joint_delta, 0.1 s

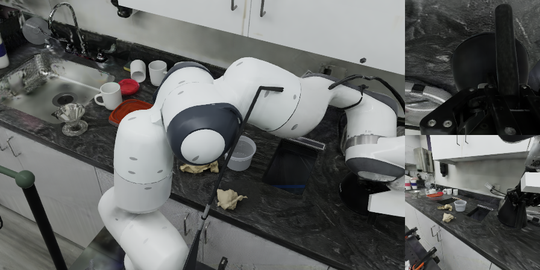R joints -22 9 -33 -116 36 129 -91, 430 -454 196, 40 8 -91, -24 97 -2, 20. Camera -344 -322 986, 65 33 -68, 46 -89 0

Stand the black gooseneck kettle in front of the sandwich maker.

R449570495583554438457481
